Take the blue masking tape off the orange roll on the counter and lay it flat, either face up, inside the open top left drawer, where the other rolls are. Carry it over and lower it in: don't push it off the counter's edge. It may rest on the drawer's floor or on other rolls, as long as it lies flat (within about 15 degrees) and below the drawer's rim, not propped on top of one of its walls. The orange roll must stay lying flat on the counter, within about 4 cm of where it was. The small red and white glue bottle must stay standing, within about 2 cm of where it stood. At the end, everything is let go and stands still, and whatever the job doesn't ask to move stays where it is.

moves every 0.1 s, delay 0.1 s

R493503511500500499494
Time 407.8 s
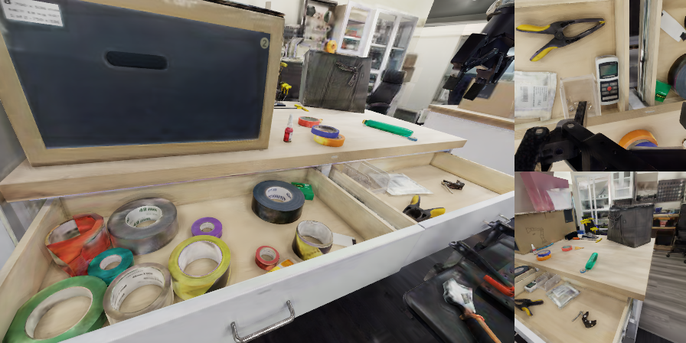C528 R613507380480598502407482467088e674412273

R485507522500501497494
R477510533500501496488
R471511541500501495493
R470511543500501495494
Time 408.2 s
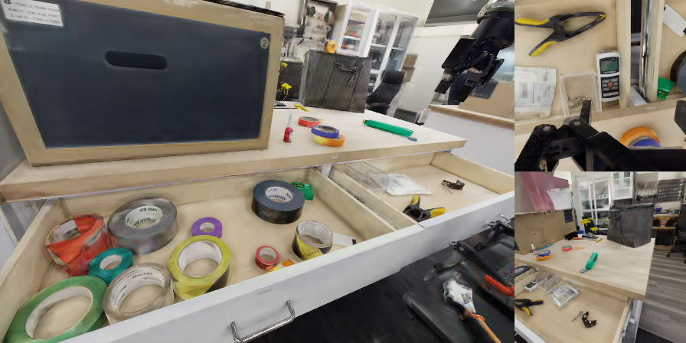C528 R610509384481598503407483467078e671410278

R469512546499501495494
R469512547499501495494
R469511546500501495495
R468511547500501495494
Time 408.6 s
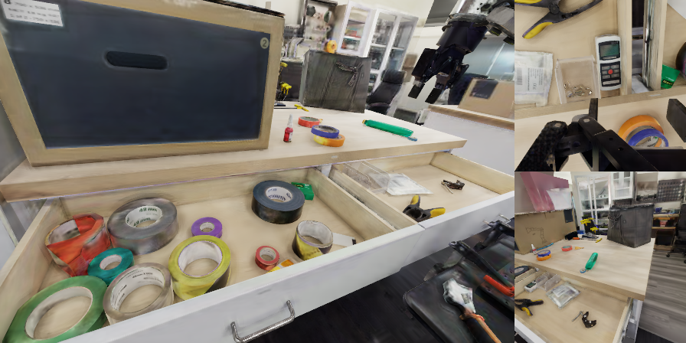C528 R603513395485599503406487468069e663407292

R468511547500501495494
R469510546500502495494
R469511547500502495493
R468511547500502495493
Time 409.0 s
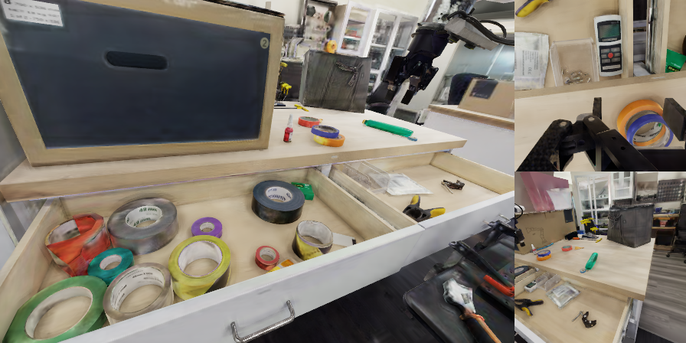C528 R595516406489599503406490469062e655408306

R469511546500501496495
R468511546500501496494
R468511547500501495494
R469510545500501495494
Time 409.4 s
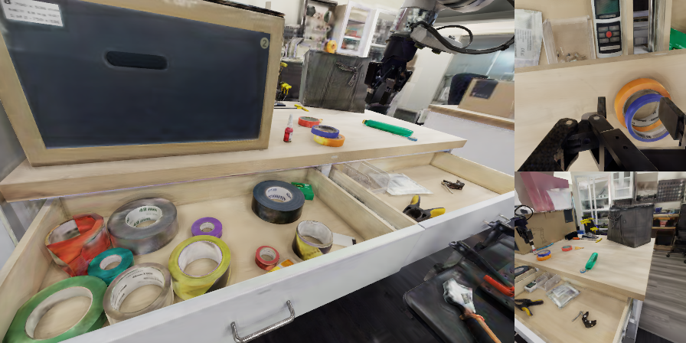C528 R587520418491600504405493469052e648411318

R471510542500502495494
R475509537499502495494
R479507532499502495495
R482504528499501496500
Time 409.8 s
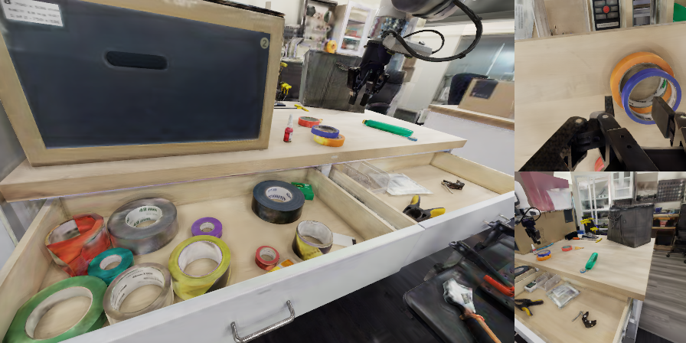C528 R579523428494600505405496470043e642416329

R486502523499501496500
R488501519499501497500
R491500516499501497500
R492500513499501497500
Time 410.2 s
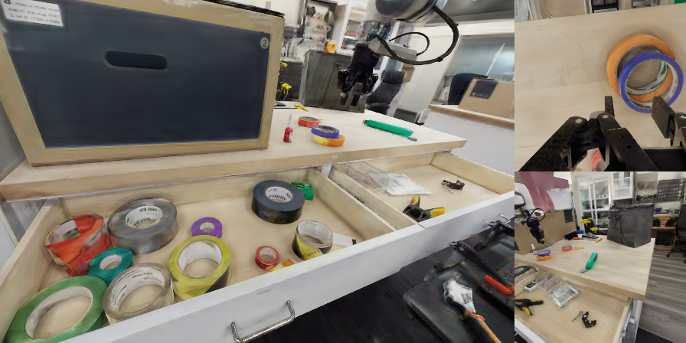C528 R575525434496600505405497470043e638420334

R493499512499501497500
R493499511500501497500
R493499511500501497500
R495499509
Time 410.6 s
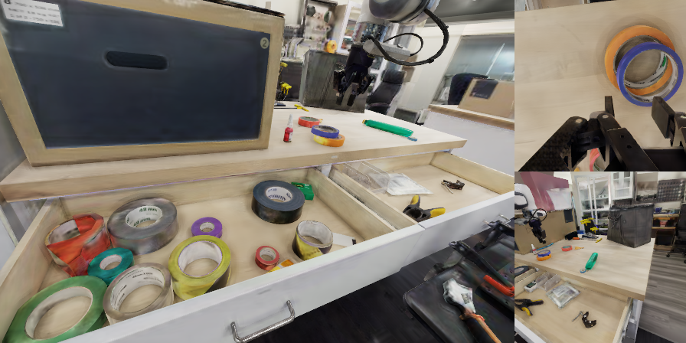C528 R573526437496600505405498470043e636422337

R497499507
R499498505
R500498504
R500497503
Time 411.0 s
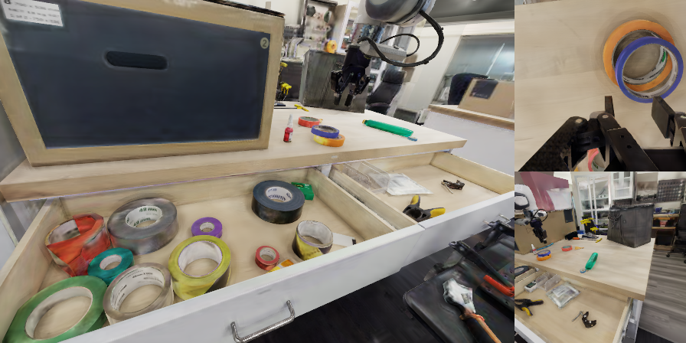C528 R572526438496600505405498470043e635423338

R500497503
R500497502
R500499502
hold
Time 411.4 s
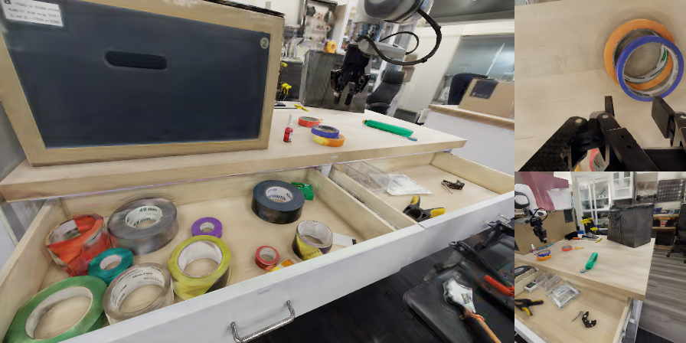C528 R572525438498600505404500471043e635423339

hold
hold
hold
hold
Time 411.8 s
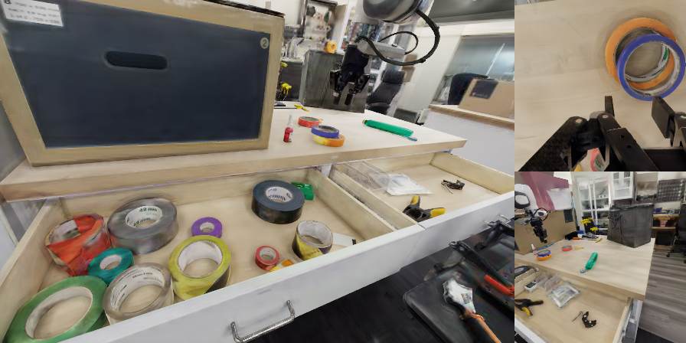C528 R572526439499600504404500471043e634424339

hold
R500510497
R500522494
R501535493
R501543493
R501536494
R501531496
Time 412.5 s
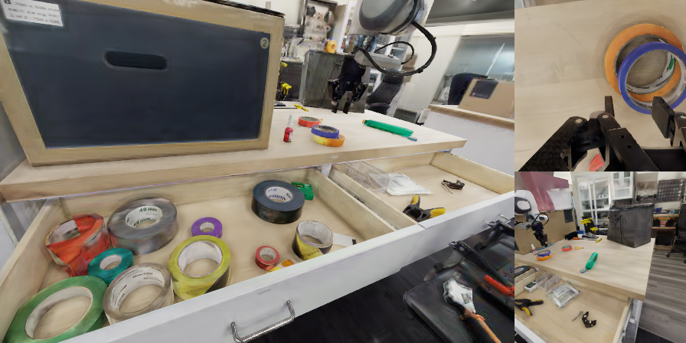C528 R572534437500600503404501471043e633426341

R501525498
R501522498
R501516498
R501514499
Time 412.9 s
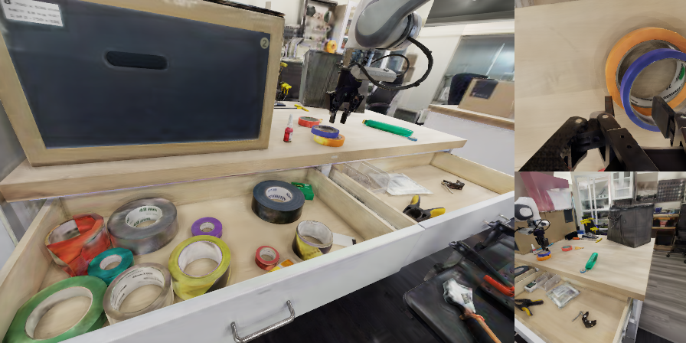C528 R572542437500600503404501471043e632428343

R501512499
R501512499
R501512499
R501510499
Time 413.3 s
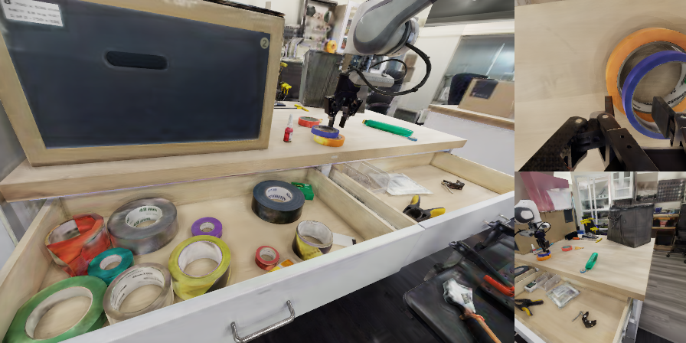C528 R572545437500600503404501471043e631429344

R501510499
R501510499
R501509499
R501507498502500501493
